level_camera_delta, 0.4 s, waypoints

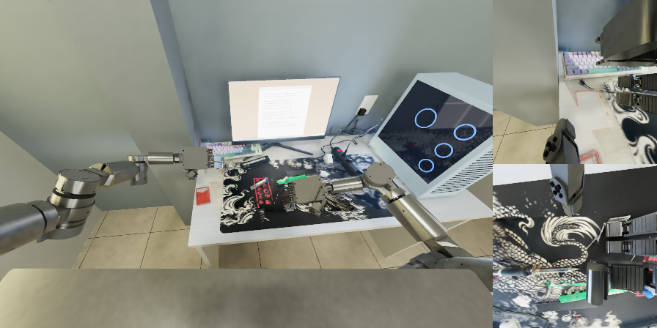R 251 658 378, 28 96 6, 79 -19 -59, 58, tips -60 -58 142, -73 -123 140, -51 -145 139, -6 -90 64. L -198 611 556, -22 90 38, 82 -4 57, 94, tips -60 62 142, -80 167 130, -58 193 128, -11 105 32. Base. Camera 686, 1 72 69, 100 -1 0

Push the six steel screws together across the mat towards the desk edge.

R500500499499500500503t500500500i500501500m500500500r500500500 L500500500500500500502t500501500i500500500m500500500r500500500 B500500500
